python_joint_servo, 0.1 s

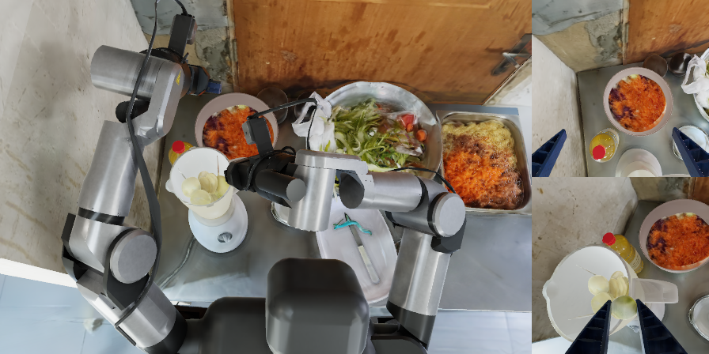R joints -114 -40 44 -99 -87 88 -18, 360 113 451, 42 50 -76, 43 -84 -32, 24. L joints 23 164 39 -54 -31 -72 -93, 535 220 517, 57 -7 -82, -15 -99 -2, 101. Camera 47 52 1261, 34 0 -94, 3 -100 1
right.servo_j([-1.990, -0.702, 0.770, -1.729, -1.519, 1.538, -0.317])
right.gripper.move(0.024)
left.servo_j([0.405, 2.860, 0.679, -0.948, -0.545, -1.250, -1.627])
left.gripper.move(0.101)

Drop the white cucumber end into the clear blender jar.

right.servo_j([-2.058, -0.567, 0.807, -1.633, -1.502, 1.518, -0.365])
right.gripper.move(0.017)
